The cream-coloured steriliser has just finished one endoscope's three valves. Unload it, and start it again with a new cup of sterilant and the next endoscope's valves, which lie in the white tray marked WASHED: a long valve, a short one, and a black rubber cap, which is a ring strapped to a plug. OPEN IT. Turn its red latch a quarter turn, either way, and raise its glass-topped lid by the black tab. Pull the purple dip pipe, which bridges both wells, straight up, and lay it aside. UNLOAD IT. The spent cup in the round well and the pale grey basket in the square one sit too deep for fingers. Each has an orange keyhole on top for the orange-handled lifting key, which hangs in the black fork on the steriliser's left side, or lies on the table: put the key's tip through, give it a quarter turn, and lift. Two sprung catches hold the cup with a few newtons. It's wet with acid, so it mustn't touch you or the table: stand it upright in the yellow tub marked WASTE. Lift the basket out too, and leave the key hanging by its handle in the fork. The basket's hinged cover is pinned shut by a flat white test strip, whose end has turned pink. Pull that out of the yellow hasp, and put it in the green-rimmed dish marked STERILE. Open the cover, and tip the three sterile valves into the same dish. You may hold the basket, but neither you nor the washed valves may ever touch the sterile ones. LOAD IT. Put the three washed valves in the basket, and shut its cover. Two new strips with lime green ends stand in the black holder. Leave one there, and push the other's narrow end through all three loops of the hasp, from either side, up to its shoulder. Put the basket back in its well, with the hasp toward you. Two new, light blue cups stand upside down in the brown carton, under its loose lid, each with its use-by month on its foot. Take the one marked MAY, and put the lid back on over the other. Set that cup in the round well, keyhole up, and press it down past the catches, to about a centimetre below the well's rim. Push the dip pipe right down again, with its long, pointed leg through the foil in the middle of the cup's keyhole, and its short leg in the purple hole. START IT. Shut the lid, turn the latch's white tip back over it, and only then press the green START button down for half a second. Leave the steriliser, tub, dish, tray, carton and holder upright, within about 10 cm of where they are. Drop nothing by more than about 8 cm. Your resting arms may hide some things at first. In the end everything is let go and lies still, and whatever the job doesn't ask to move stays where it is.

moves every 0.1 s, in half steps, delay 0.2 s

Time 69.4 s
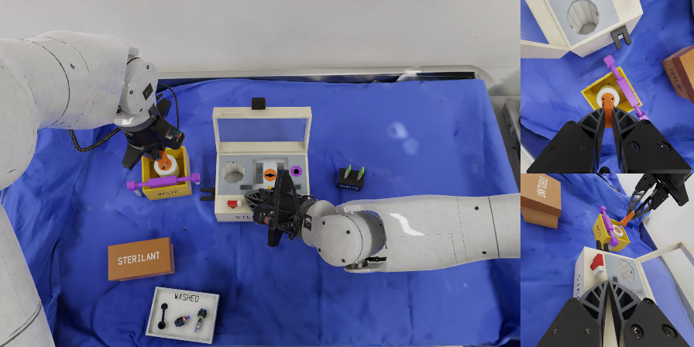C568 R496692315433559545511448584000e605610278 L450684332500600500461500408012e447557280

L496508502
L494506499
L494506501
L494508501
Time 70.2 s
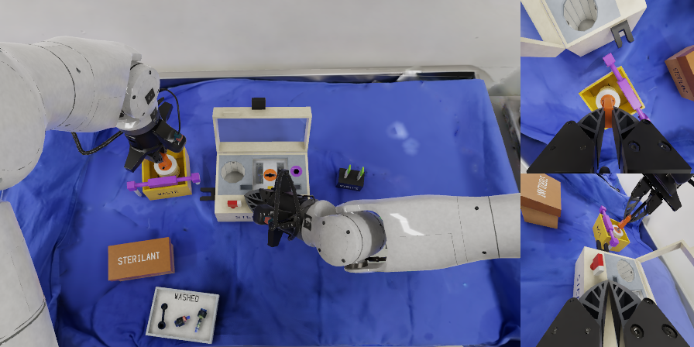C568 R496692315433559545511448584000e605610278 L450687332500600500461500408012e447559281

L496506502
L496506502
L496506502
L494506501
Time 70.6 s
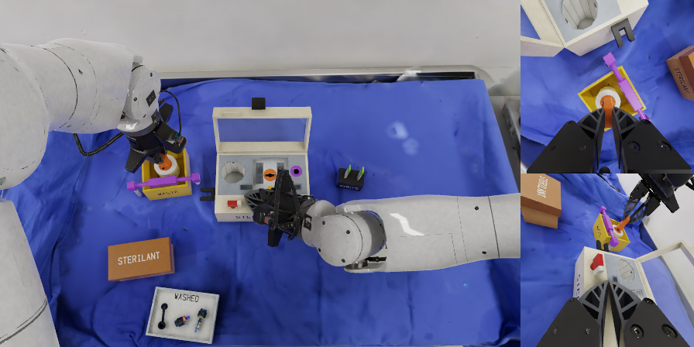C568 R496692315433559545511448584000e605610278 L450688332500600500461500408012e447560282

L494506501
L496504500
L496502500
L496502500
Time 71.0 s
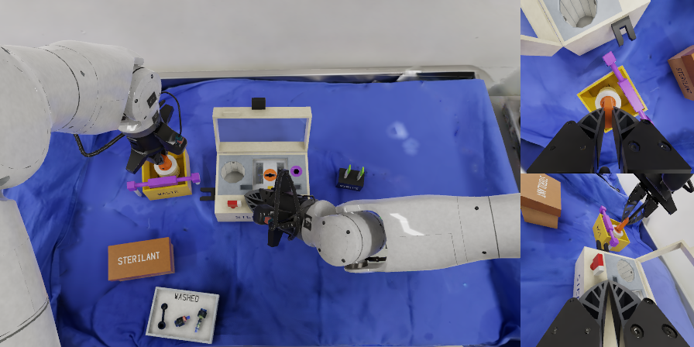C568 R496692315433559545511448584000e605610278 L450689332500600500461500408012e447561282

L496502500
L496500500
L496500500
L496500500
L496500500
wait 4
L498500500500530500490
L500500500500562500490
L500500500500570500490
L500500502500568500490
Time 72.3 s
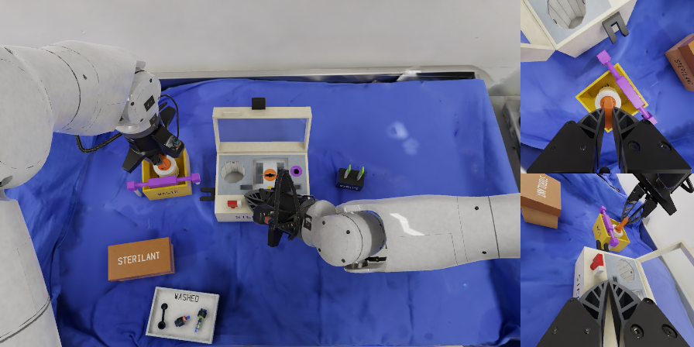C568 R496692315433559545511448584000e605610278 L449689332499600501441500419012e448561282

L500500502500568500490
L500500500500568500490
L502500500500568500490
L504500500498568500490
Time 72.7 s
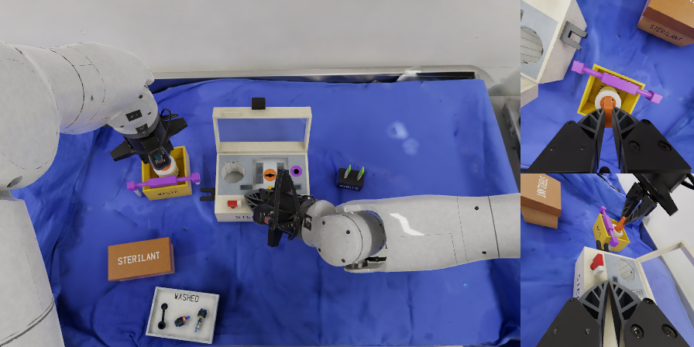C568 R496692315433559545511448584000e605610278 L449689332499600501408500460012e448561282

L506500501498568498490
L508504501498568498490
L508504501498566498490
L508504501498568498490
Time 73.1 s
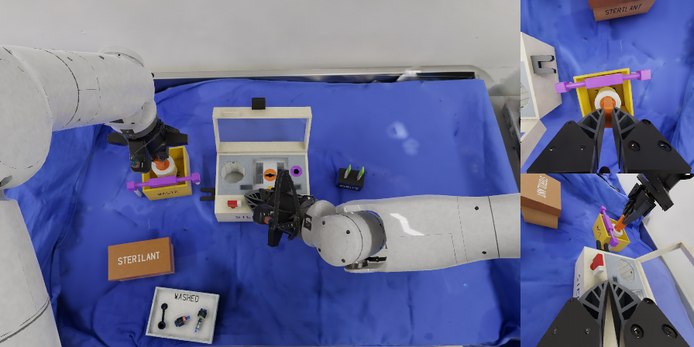C568 R496692315433559545511448584000e605610278 L448689332499600500401499512012e446561282

L508504499500538496490
L510504497500508496490
L510502497
L510500497
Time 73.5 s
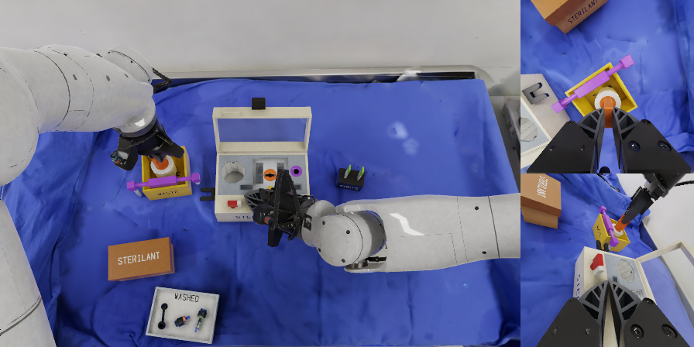C568 R496692315433559545511448584000e605610278 L448689333499600500408499540012e444561282

L500500500500500500490
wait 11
L502484500
L500470500
L502460502
L502460502
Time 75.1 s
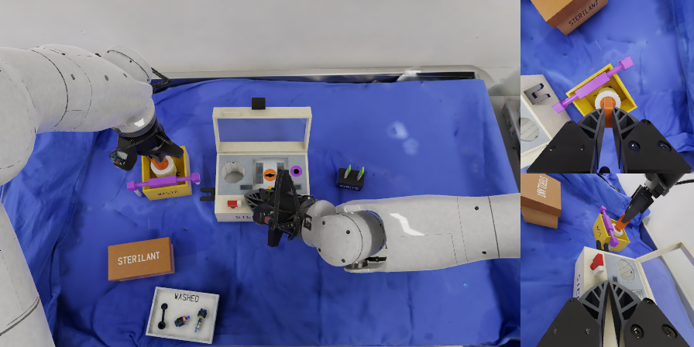C568 R496692315433559545511448584000e605610278 L448687332499600500408499540012e444560281

L500474502
L500490502
hold
hold
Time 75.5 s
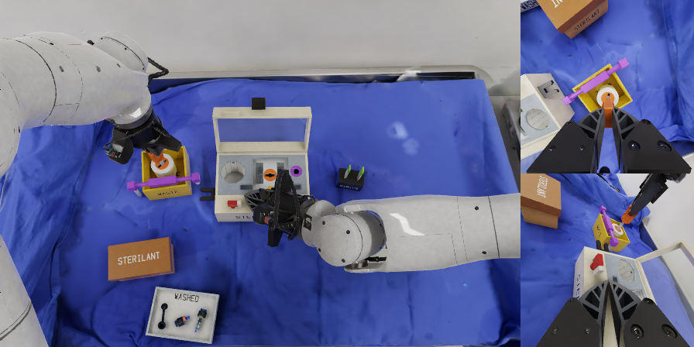C568 R496692315433559545511448584000e605610278 L448682333499600500408499540012e443557279

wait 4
L500498500500534500490
L500498500500568500490
L502500500500544498490
L502500500500510500490
hold
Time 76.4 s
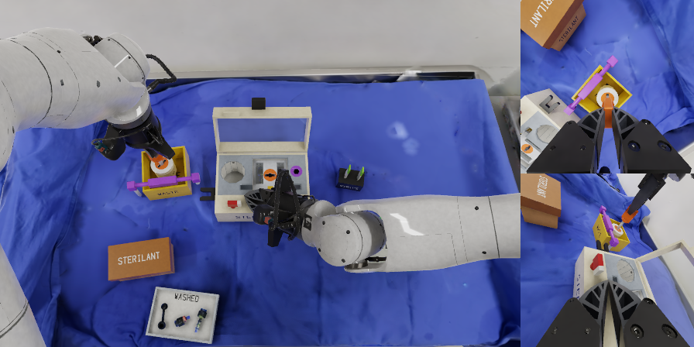C568 R496692315433559545511448584000e605610278 L447682333499600500424499565012e443557279

hold
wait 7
L500500498498508500490
L500500498498516500490
L500500502500512500490
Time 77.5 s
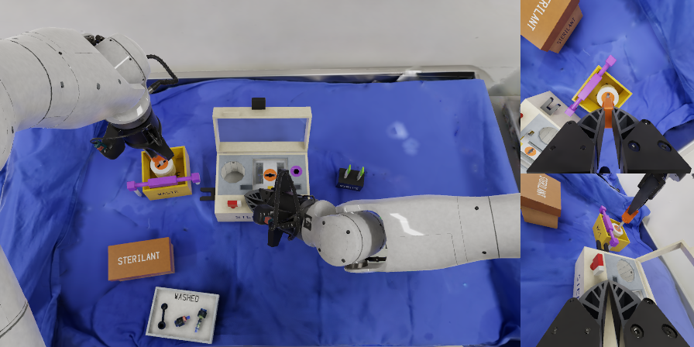C568 R496692315433559545511448584000e605610278 L448682332499600500426499567012e443557279

hold
hold
hold
hold
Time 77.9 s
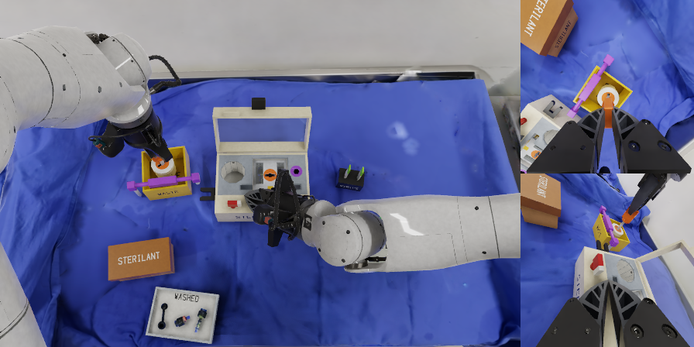C568 R496692315433559545511448584000e605610278 L448681333499600500429499571012e443556278

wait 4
L500490500
L500480500
L500464500
L500454500
L510446501
L518444498
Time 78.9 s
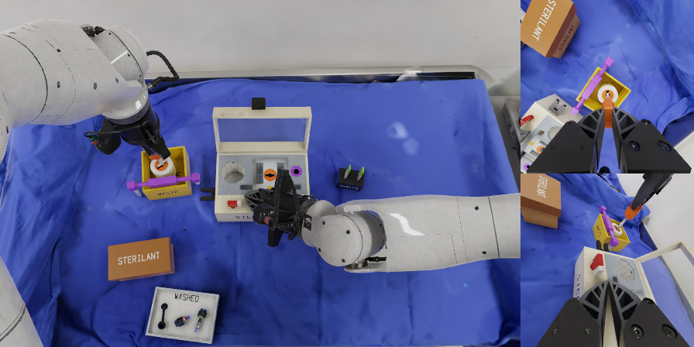C568 R496692315433559545511448584000e605610278 L448676332499600500429500571012e444553276

L520454498
L516466500
L508482499
L506494499
